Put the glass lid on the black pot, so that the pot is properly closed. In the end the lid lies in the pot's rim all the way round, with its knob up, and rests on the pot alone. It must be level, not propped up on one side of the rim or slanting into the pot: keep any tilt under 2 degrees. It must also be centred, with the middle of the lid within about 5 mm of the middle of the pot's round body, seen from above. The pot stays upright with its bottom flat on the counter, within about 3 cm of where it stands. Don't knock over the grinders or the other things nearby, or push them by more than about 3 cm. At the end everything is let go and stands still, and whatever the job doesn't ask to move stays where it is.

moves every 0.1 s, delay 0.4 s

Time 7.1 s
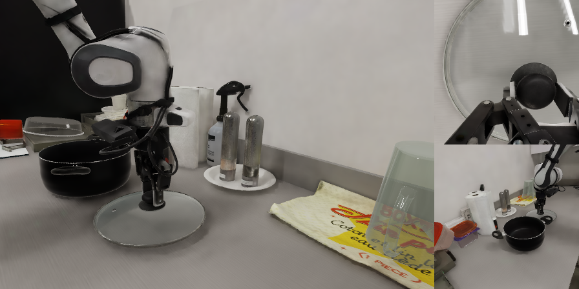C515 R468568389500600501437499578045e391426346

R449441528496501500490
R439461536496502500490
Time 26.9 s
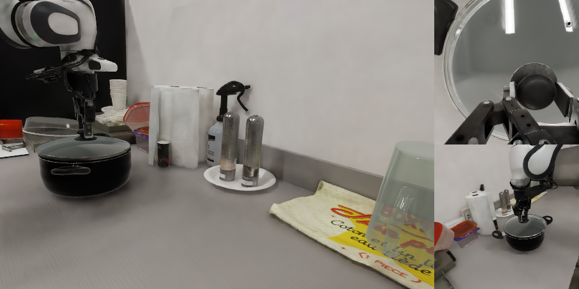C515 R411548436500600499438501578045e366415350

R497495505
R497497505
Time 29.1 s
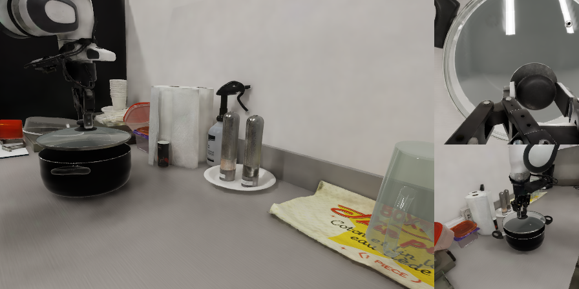C515 R411542437502600502437500578045e364413347

R502512499503500498490
R503511499
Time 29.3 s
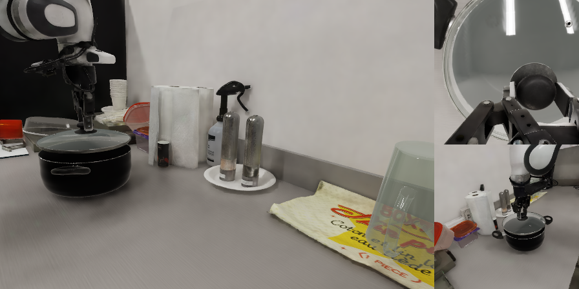C515 R411543437502600502437499578045e365414347

R503509499
R503508499
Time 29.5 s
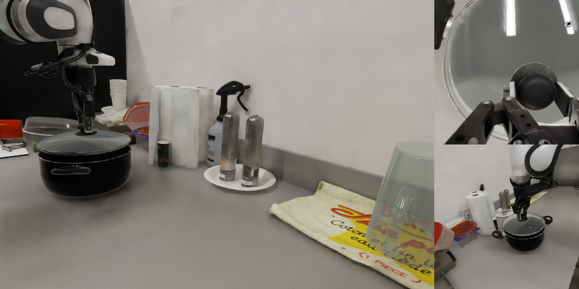C515 R411544438502600503437499578045e365414348

R503507499
R503506499
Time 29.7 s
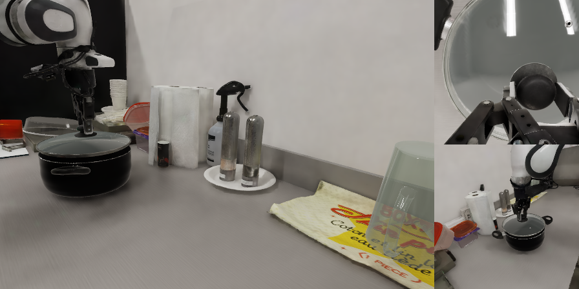C515 R410545438502600504437498577045e365414348

R503506499
R503506498
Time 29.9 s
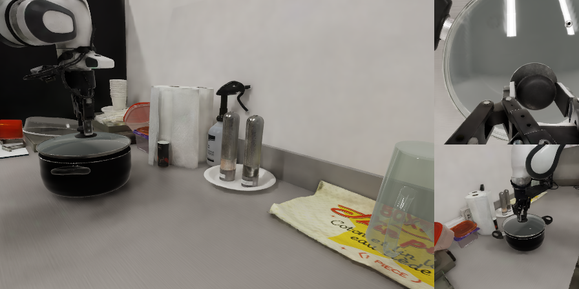C515 R410546438502600504437498577045e365414348

R503504498
R502502499
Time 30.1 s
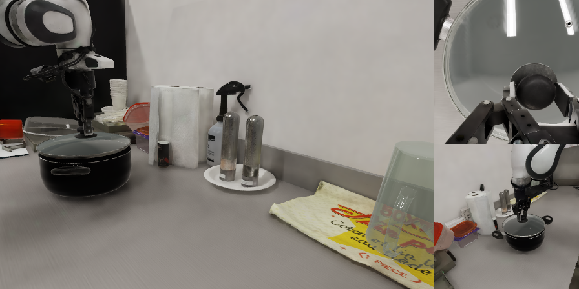C515 R410546438502600504437498577045e365414348

hold
hold
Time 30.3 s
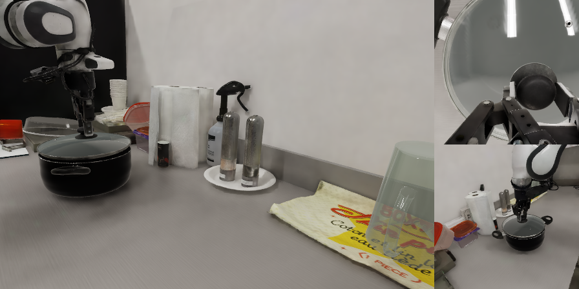C515 R410547438503600505437498577045e365414348

hold
R499500500
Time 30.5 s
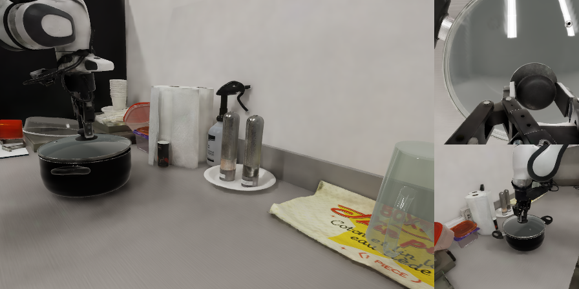C515 R411548437503600506437498577045e366415349

R499501499
R498502498
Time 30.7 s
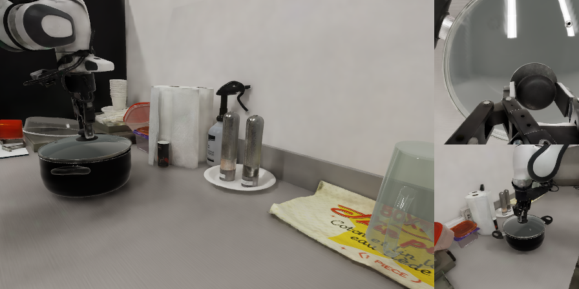C515 R411548437504600506436498577045e366415349

R498503497499501501490
R498504496
R498504497
R498505497
R498505498
R498506498498501501490
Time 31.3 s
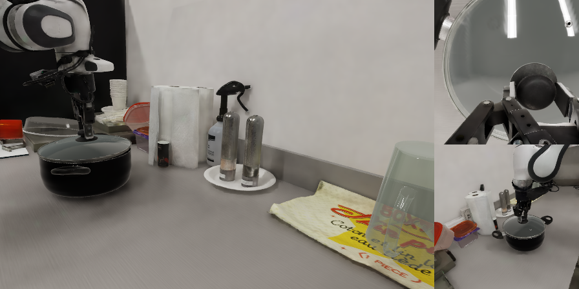C515 R411548437504600505436498577045e366415349

R498507499
R498507499
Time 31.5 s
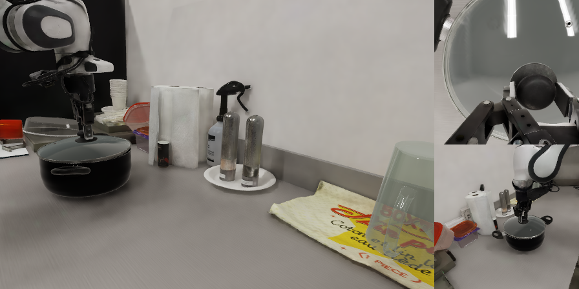C515 R411549437503600505436498577045e366415349

R499508499
R499508499
R499508499
R499508499
R499508499
R498508499
R498507498
R498505498
R498505498
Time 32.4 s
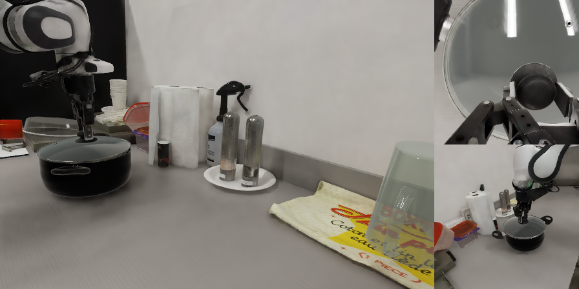C515 R411549437503600505436498577045e366415349

R498505498
R498503498498501501525
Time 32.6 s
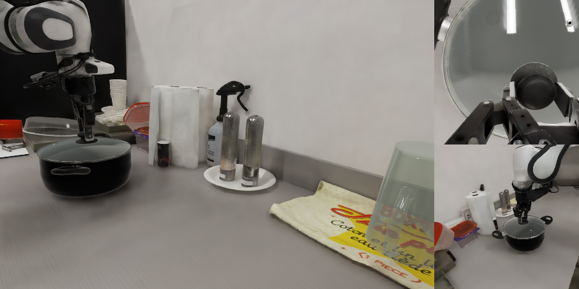C515 R411550437503600505437498577045e366415349

R499501499498501501525
R499501499499500501539
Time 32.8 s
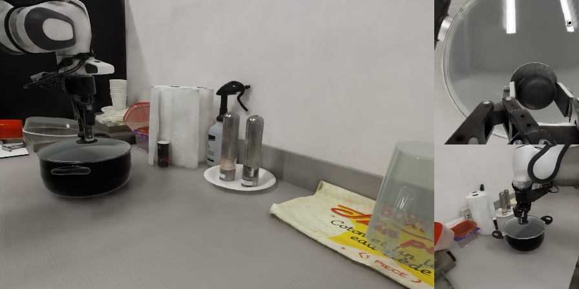C515 R411550437504600505437499577045e366415350

R500499500499500501533
R500495502500500501524
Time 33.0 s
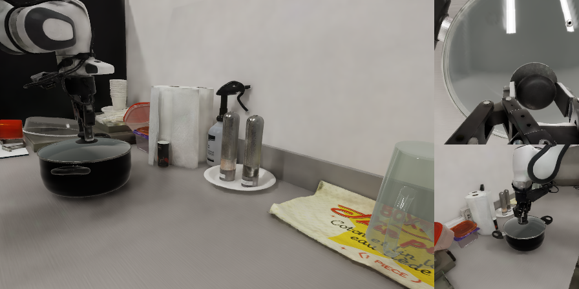C515 R411550437504600505437499577045e366415350

R500494503500500501515
R500493503500500500506
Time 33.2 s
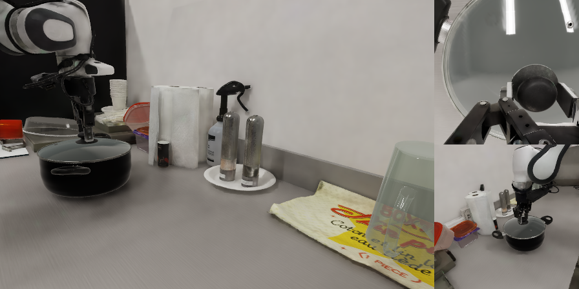C515 R411551436503600504437499578055e367416350

R500493503
R500494502
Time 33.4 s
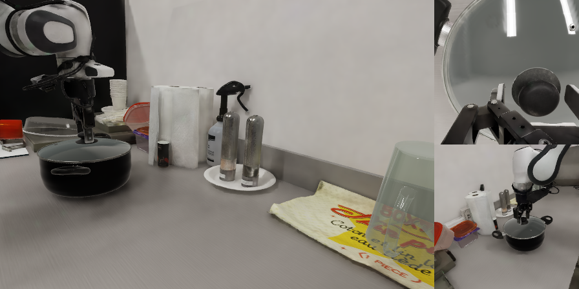C515 R411552436503600503437499578069e367416350

R499495501
R498497500
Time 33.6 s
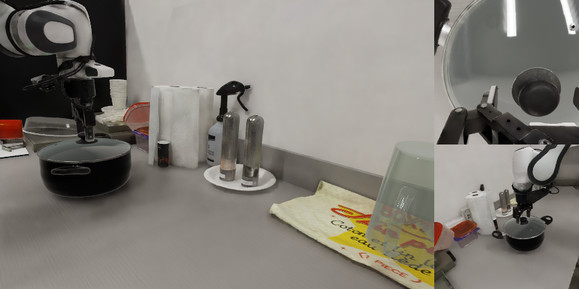C515 R411552436503600503437500578084e367416350

R498498499
R498498499
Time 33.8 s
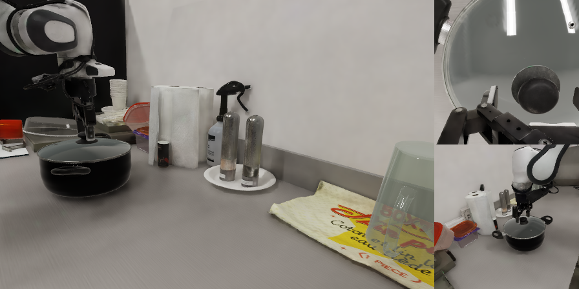C515 R411551436503600503437500578083e367416350

R499498499
R499489498500500501500
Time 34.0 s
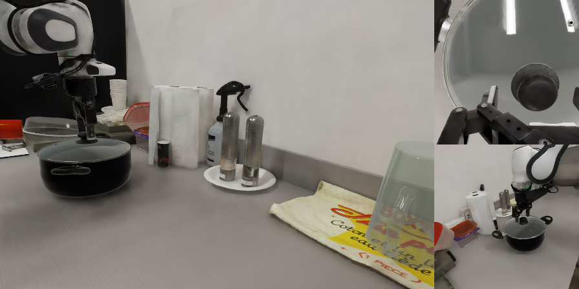C515 R411551437503600503437500578083e367416350

R499480498
R500461500499500502500
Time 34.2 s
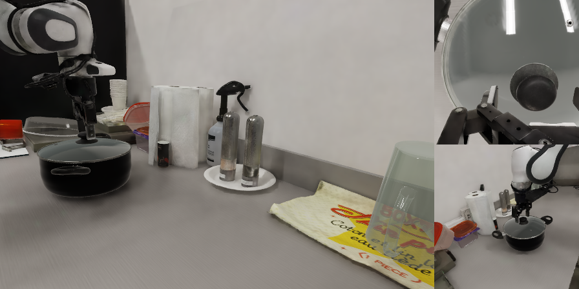C515 R411550437503600503437500578083e367416350

R500446501
R499449502499499503500
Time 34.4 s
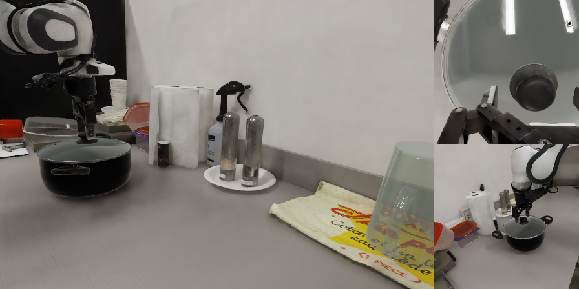C515 R411550437503600503437500578083e367416351

R498458502499499503500
R497477501499498502500
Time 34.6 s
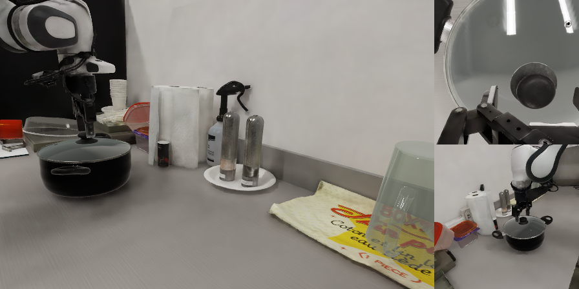C515 R411548437503600502437500578083e366415349

R497492502500498502500
R497501502500497502500
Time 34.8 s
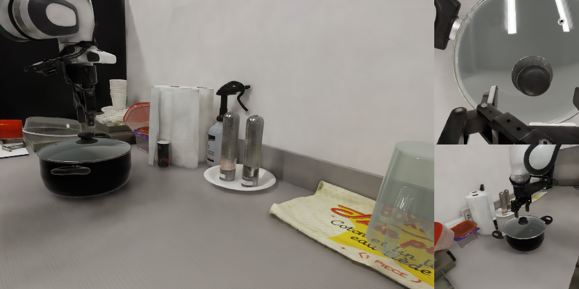C515 R412541437502600501438501579083e364413346

R497504502500498502500
R498504502500498502500
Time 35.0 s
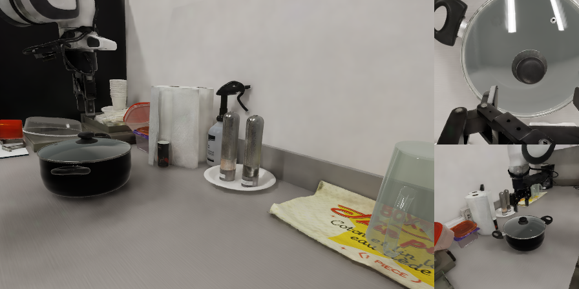C515 R412534437502600500439501579083e363412344

R498503503501498502500
R499503503
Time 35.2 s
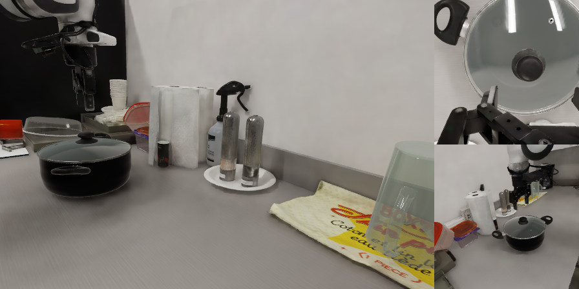C515 R412532437502600500439501579083e362411343

R499503503
R501503502
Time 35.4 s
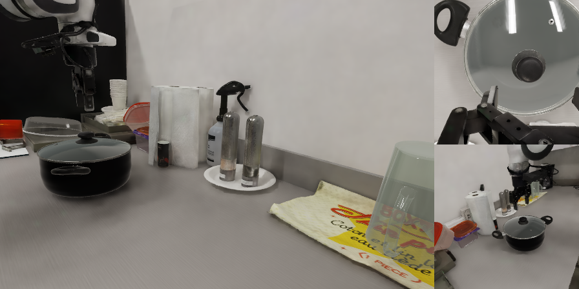C515 R411532436502600499439502579083e362411343

R501503502
R502502502
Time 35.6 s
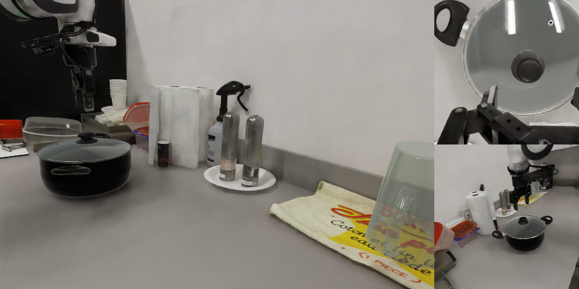C515 R411532437501600499438501579083e362411343

R503501502
R502500502
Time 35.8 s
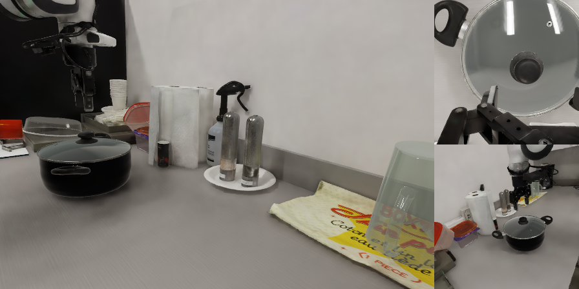C515 R411532437500600500437500578083e362411343

R502499502
hold
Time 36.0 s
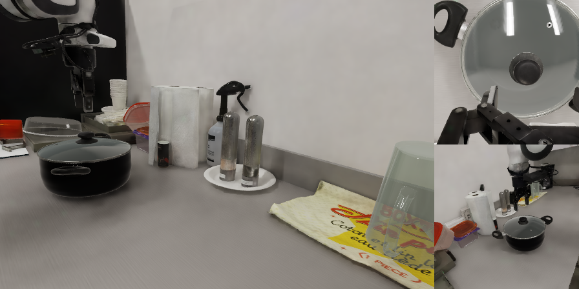C515 R410532437500600499437500578083e362411343

hold
hold
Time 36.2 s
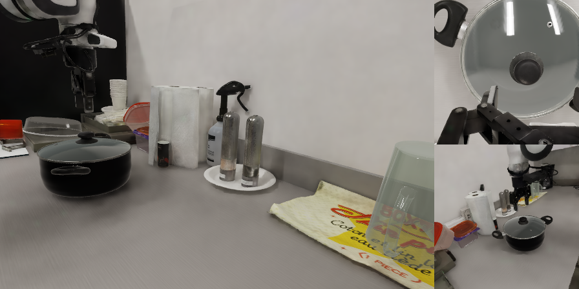C515 R411533437499600499437500578083e362412343

hold
hold
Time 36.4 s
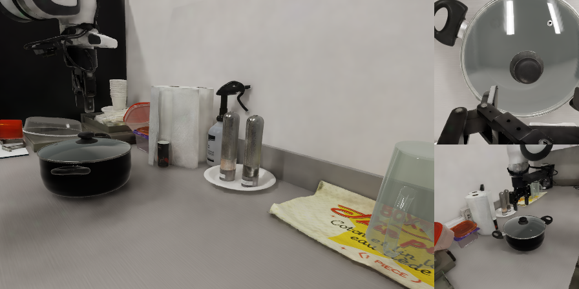C515 R411532437500600500437500578083e362412343

hold
hold
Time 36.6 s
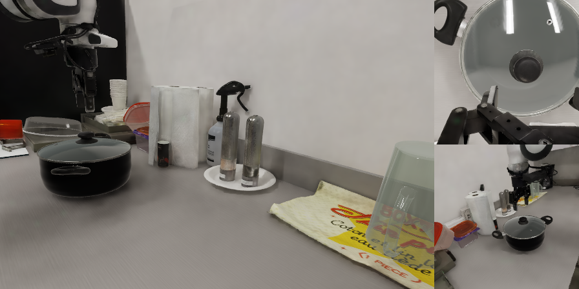C515 R411532437500600500437500578083e362412343

hold
hold
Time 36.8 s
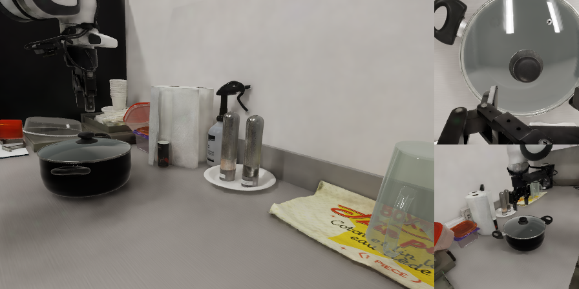C515 R411532437500600500437500578083e362412343

hold
hold
